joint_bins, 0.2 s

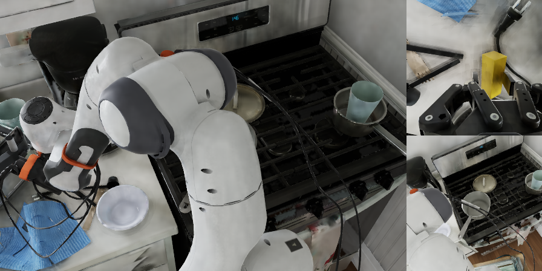R joints 12 25 21 -124 -40 158 103, 508 352 34, 26 7 -96, 56 80 20, 45. Camera -243 115 969, 64 -14 -76, -22 -98 -1

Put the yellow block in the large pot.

128 127 128 128 128 128 128 131
